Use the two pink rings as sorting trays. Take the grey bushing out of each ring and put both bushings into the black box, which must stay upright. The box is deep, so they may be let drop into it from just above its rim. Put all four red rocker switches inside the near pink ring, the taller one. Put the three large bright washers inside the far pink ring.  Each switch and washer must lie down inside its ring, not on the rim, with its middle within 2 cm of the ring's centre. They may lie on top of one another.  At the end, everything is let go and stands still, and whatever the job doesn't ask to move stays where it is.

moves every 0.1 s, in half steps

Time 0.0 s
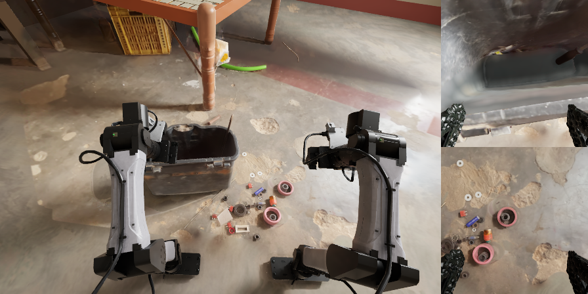C551 R584636343502589546600499498094 L449634348505588548600498494094

R493522493494506499488 L499474506508500501500
R485544489492514499488 L499448508518500502500
R459584473483516500470 L492430510524496500500
R445602463480520499476 L489426508525492494500
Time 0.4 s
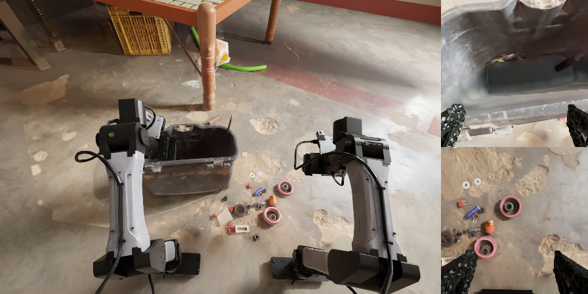C551 R579647340502593536600499497065 L448628349504584554600499494094

R430616456480520502470 L481434501526486484500
R427622458478522503481 L477438499525480473500
R421628460479520505491 L475442493525476463500
R416630464483518507500 L476436490528474456500
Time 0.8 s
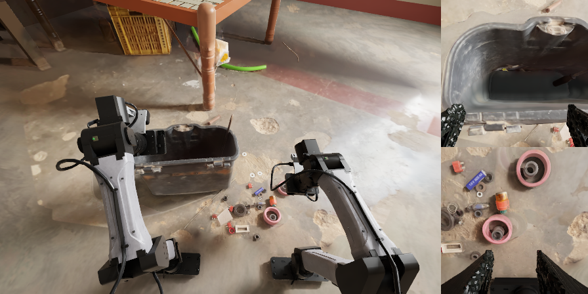C551 R565671330501599517600500495041 L441621349503578563599489508094

R423626466485516506500 L476442487529472451500
R429622472485514506500 L477446484528472446500
R450608484489512505500 L479448481530474442500
R464604491489508505500 L481444479533474443500
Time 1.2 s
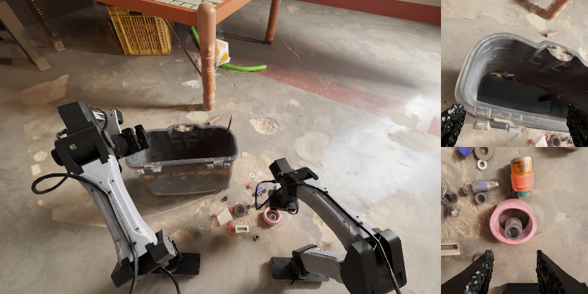C551 R556691323502600505600498494041 L432616346507570571590465526094

R484580491490506502500 L487444478535478446500
R492560489491504501500 L494444477535482449500
R494532492496502501500 L498450480534486454500
R494516492 L502458482531488457500
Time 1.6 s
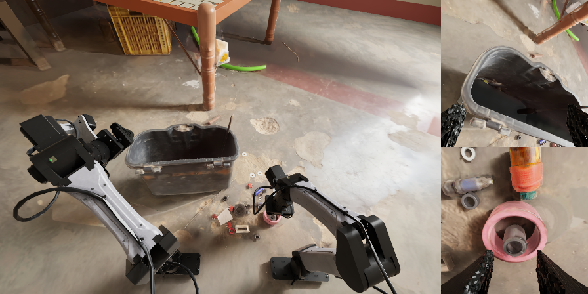C551 R555700322502600502600498493041 L425611342508558581574442534094

R494508495 L508470487525494466500
R496506491 L511476492520498473500
R498506490494502502500 L517478496516502481500
R499506488493502500500 L520480498514504488500
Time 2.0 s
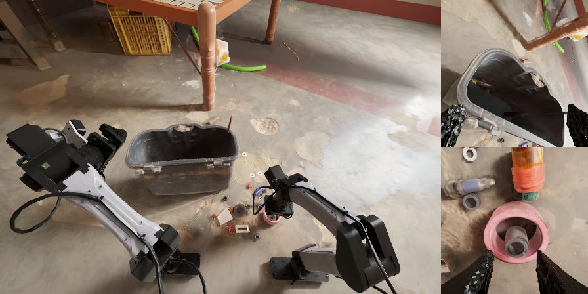C551 R555700322502600502600498493041 L424610340511552585564431534094

R499504491 L520482498511504495500
R500502493 L519484499509504496500
R499500496 L518484497508504497500
L518484497508506497500
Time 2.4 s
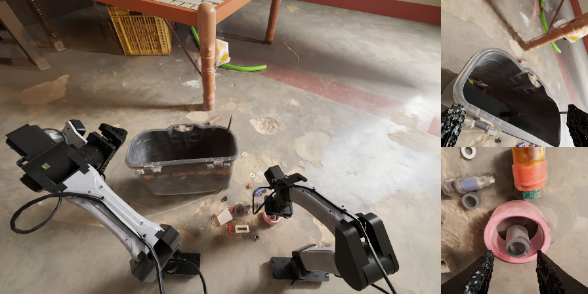C551 R554701322502600501600498492041 L425609341512550586563430532094

L515486497508504497500
L512490496506502498500
L508496497
hold
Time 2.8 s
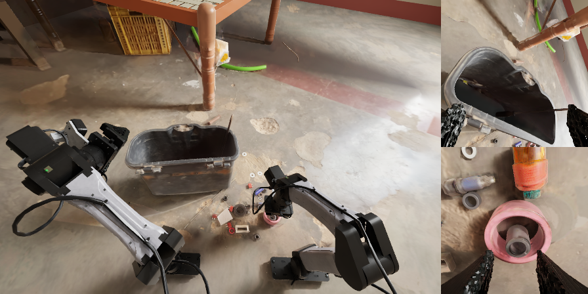C551 R554701322502600501600498492041 L427607340514547587564428529094

L496504501
L492504503
L494504502
L495504503
L495504503
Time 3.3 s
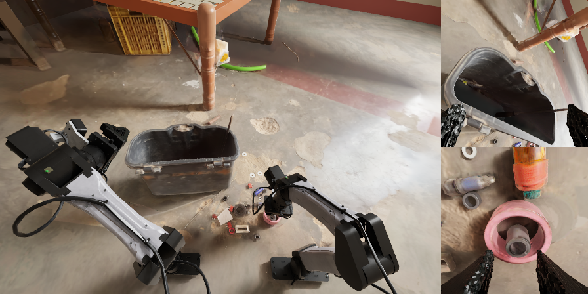C551 R554701322502600501600498492041 L427607340514547587564428529094

L497504502
L497504502
L497504502
L497504502
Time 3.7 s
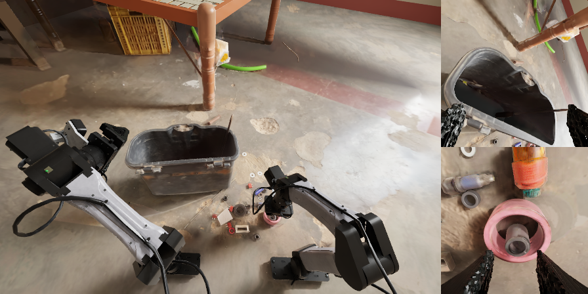C551 R554701322502600501600498492041 L427608340514547587563428529094

L497504502
hold
hold
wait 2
R501508502500500500493
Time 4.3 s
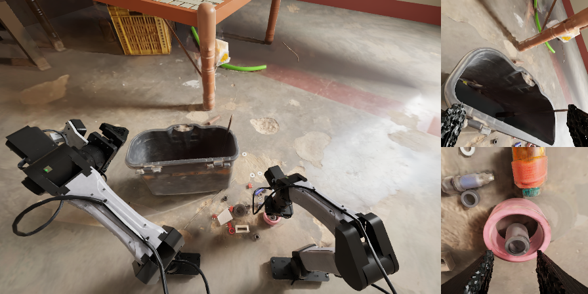C551 R554701322502600500600498492040 L426608340514547587563428529094

R503516505501500502493
R503524505
R502528506
R498520514506498501500
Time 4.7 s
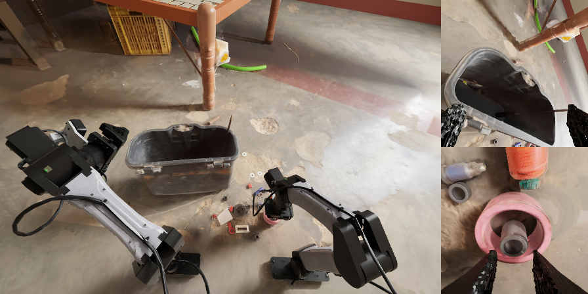C551 R555703320503600497600497492035 L426608340514547587563428529094

R495512518508498501500
R495506521510500503500
R498504518510500503500
R498504518508500501500
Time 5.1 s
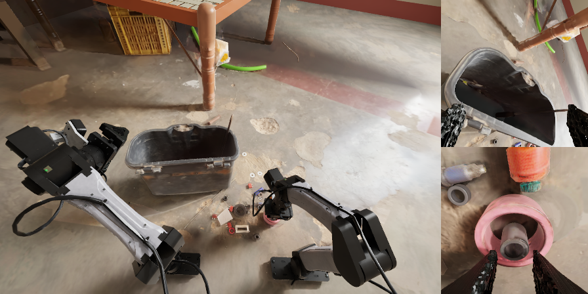C551 R555704320503600498600497492035 L426608340514547587563428529094

R497504517507500503500
R499504516507500503500
R500504510
R499502506
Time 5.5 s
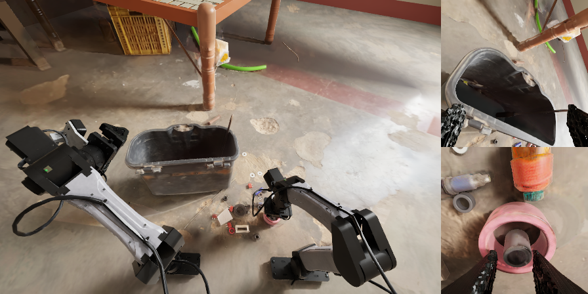C551 R554704322502600501600498492035 L426608340514547587563428529094

hold
hold
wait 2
R502504499
R502508499
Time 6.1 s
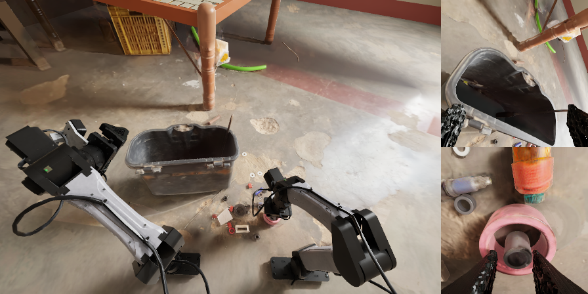C551 R554705322502600501600498492035 L426608340513547587563428529094

R502514499
R499516498
R500510500
R500508497
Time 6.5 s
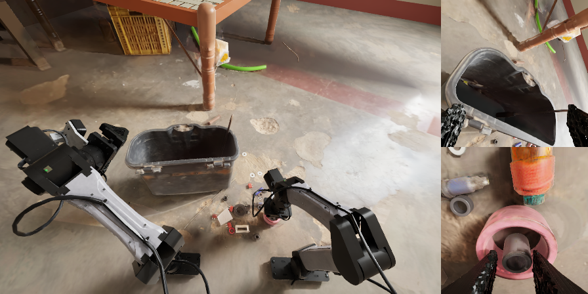C551 R555706322502600501600498492035 L426608340513547587563428529094

R499508496
R500504497
R499504498
R499504496
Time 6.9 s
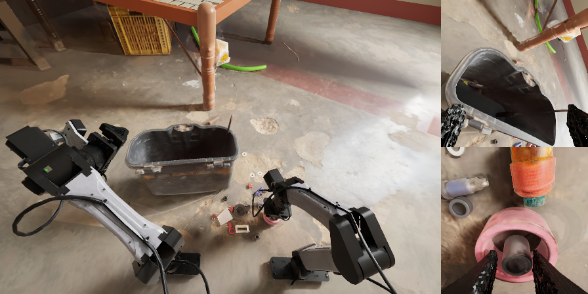C551 R555706322502600501600498492034 L426608340513547587563428529094

R499502496
hold
hold
hold
R499500498500500500484
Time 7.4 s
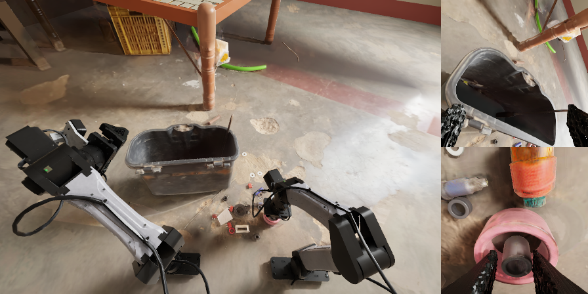C551 R555707322502600501600498492031 L426608340513547587563428529094

R499500498500500500484
R500500500500500500492
R500500500500500500493
R500500500500500500493
R500500500500500500493
R502494503497500500490
R503490508494498499490
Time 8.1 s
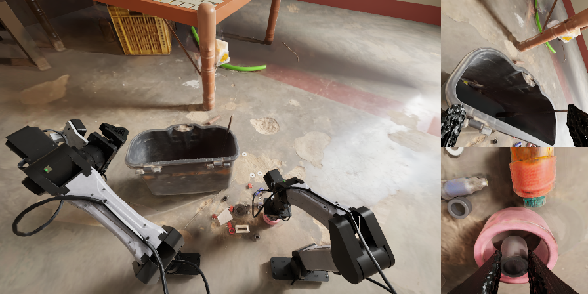C551 R555707322502600501600498492026 L426608340513547587563428529094

R504474502493498497490
R506458498490500497490
R507436493492502496490
R508420487492502496490
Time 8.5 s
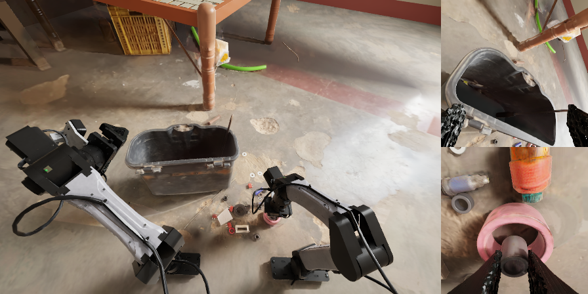C551 R555703322503600497600497492026 L426608340513547587563428529094

R503392490
R497368495499498498490
R478350513523488506490
R464346522544478513490
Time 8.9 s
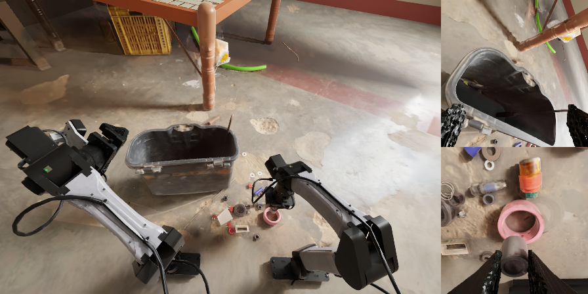C551 R552686326500600504600500495026 L426608340513547587563428529094

R440338522565464520490
R423330530580456524490
R408322533590450527490
R403316539596450528490
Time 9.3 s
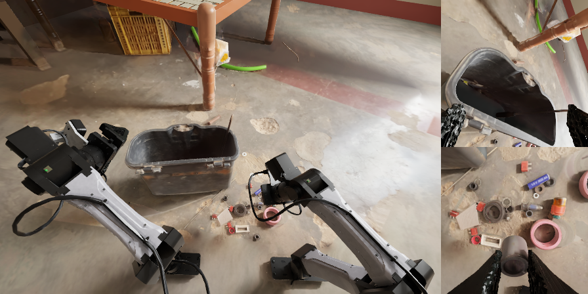C551 R540664325481592535597512521026 L426608340513547587563428529094

R395304549603450535490
R389290554609450541490
R386282553614448547490
R386274550619448551490
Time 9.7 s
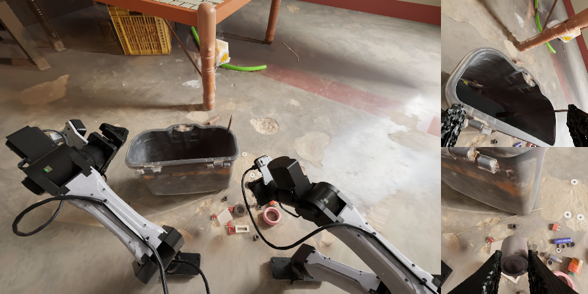C551 R524644329454566559584511553026 L426608340513547587563428529094

R399300551612452548490
R407332545601456544490
R403360561569474529490
R394364575543492523490
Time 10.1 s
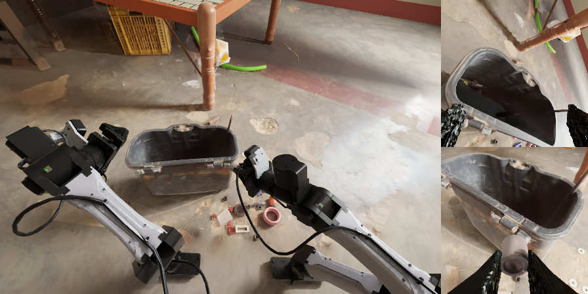C551 R511631336435539565571501570026 L426608340513547587563428529094

R377370596530498523490
R371378605528500522490
R389394607529502524490
R397396604529504524490
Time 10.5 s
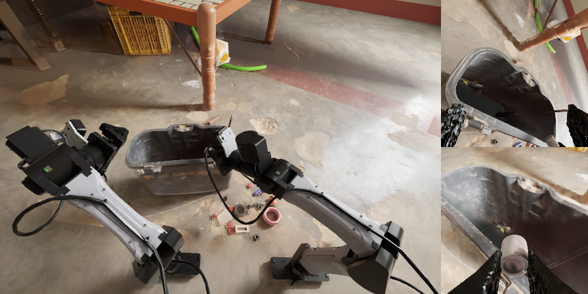C551 R490630352434541563569500572026 L426608340513547587563428529094

R414410587527504525490
R430424574526504523490
R447440554524504520490
R454444549524504520490
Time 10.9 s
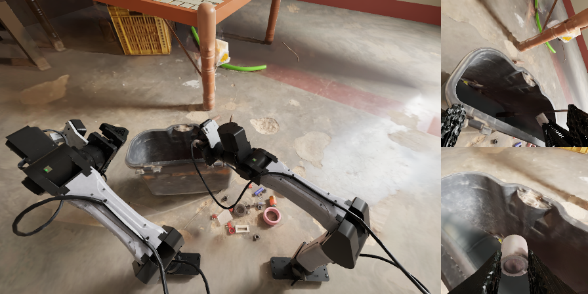C551 R480634362434541563569500572026 L426608340513547587563428529094

R461450542523504518490
R465454537519504516490
R473440528521504517490
R481428521523504518490
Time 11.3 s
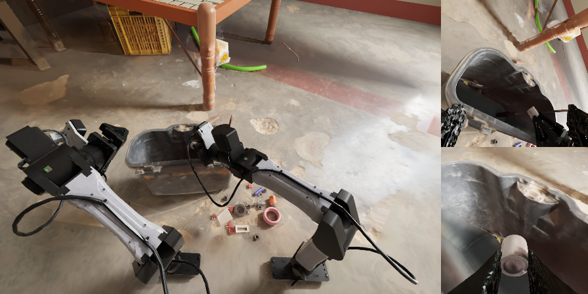C551 R477640365435543562569500572026 L426608340513547587563428529094

R484416519524504520490
R485414518524504520490
R487416516523504518490
R487418516523504518490
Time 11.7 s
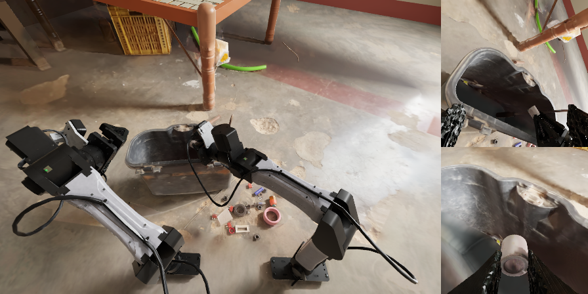C551 R477638365434541564569499572026 L426608340513547587563428529094

R488424514520502518490
R491440511518502515490
R496462508511502509490
R498480504506500505490
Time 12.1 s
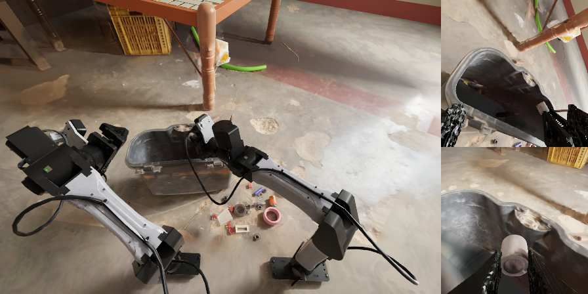C551 R475630367433531567570498571026 L426608340513547587563428529094

R498490501
R499496498
hold
hold
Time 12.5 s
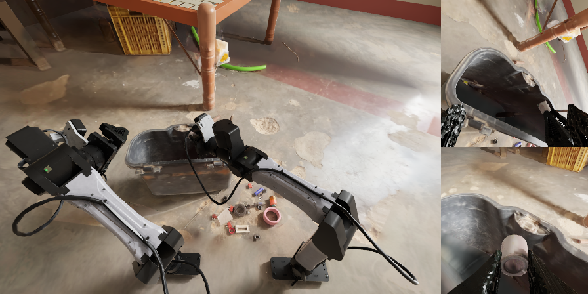C551 R475629367433530567570498571026 L426608340513547587563428529094

hold
R502500499499500498521
R500502497499500498521
R500502497499500498515
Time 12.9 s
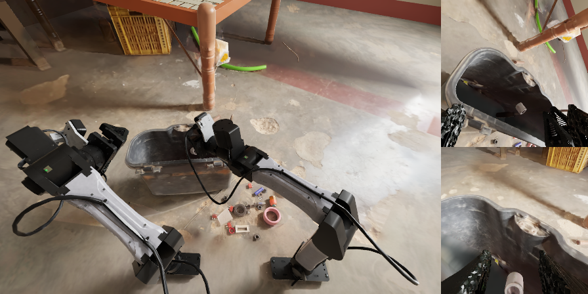C551 R475628367432529568570498571045 L426608340513547587563428529094

R500508497
R502508499
R502508499
R523508477
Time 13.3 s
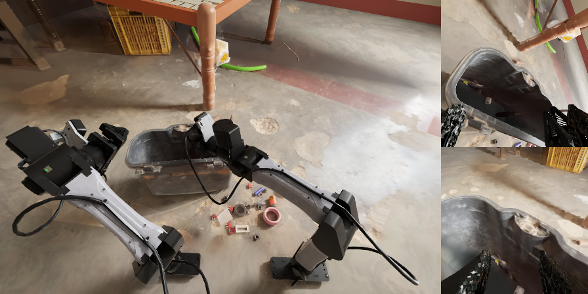C551 R475628367432529568570498571046 L426608340513547587563428529094

R543506457495500496500
R580504419495498496500
R608496390498496497500
R637518375491498494500
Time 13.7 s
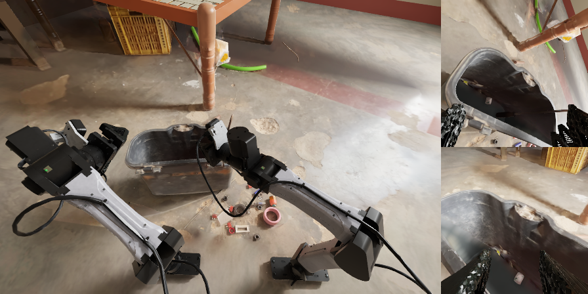C551 R487625356432527568570498571046 L426608340513547587563428529094

R651540377486500490500
R669588399462514473500
R684624418441528458500
R684656459423542446500
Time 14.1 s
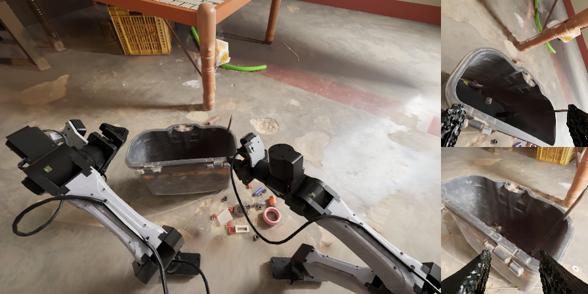C551 R512626341439536571575498566046 L426608340513547587563428529094

R683678482411548440500
R670676505408550442507
R660664512411548450507
R650658512415542462500
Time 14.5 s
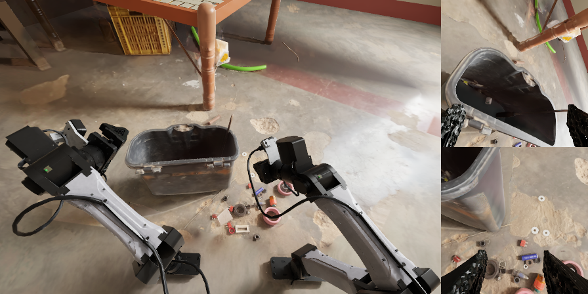C551 R538648347473574562591499542053 L426608340513547587563428529094

R647650512418540474500
R651642509422540479500
R646636510422542483500
R623634509429540489500
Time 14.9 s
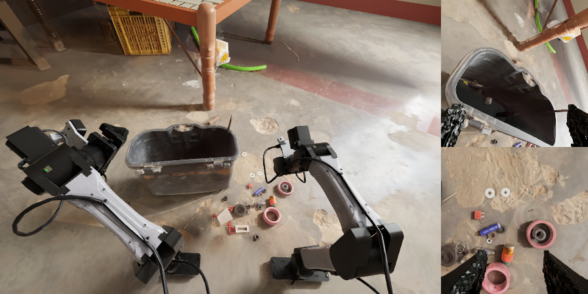C551 R563669356496593536599498517053 L426608340513547587563428529094

R602634507435540492500
R567630495446532496500
R547626487456526499500
R527612479464522501500
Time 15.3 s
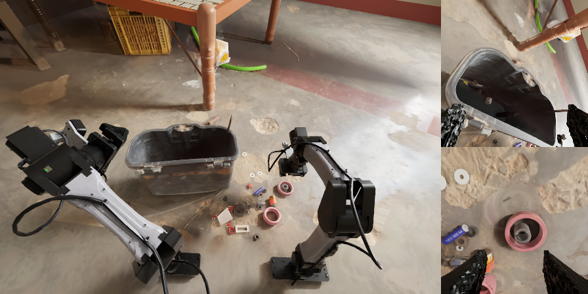C551 R573688361501599514600499505053 L426608340513547587563428529094

R518604477471522501500
R511592463473516500500
R510584449471512501500
R509562447476510500500
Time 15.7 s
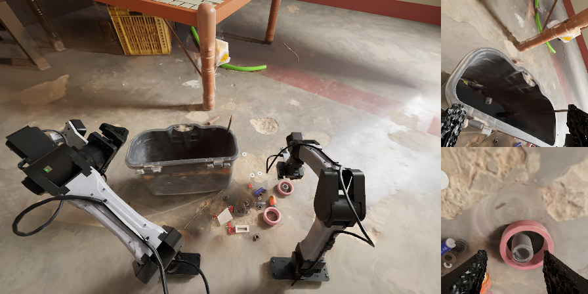C551 R573698362501600509600499501053 L426608340513547587563428529094

R510544451478510501500
R509534454480508499500
R509532454480508499500
R510532451478508501500
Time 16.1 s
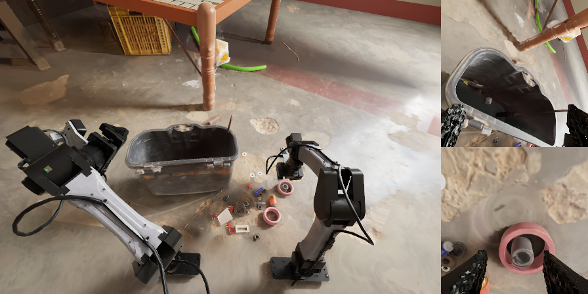C551 R573699362501600509600499501053 L426608340513547587563428529094

R509532450478508501500
R508528455478508501500
R504518468484506499500
R501508477490504500500
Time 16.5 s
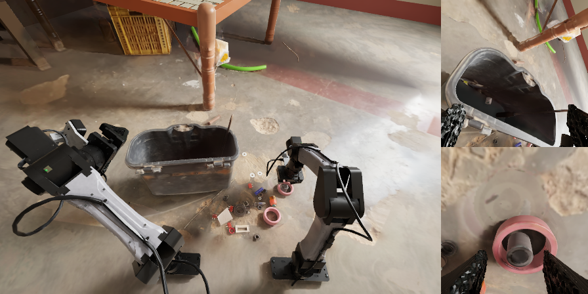C551 R574703358501600504600499498053 L426608340513547587563428529094

R501502480493502500500
R500500486493500500500
R500496490
R499496496
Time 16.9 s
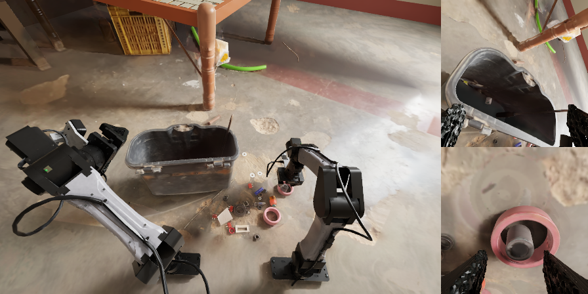C551 R574703356501600500600499498053 L426608340513547587563428529094

hold
R501496504
R499496506
R500496507
R500496507
R500496507
R500496507
R500496507
R500496507
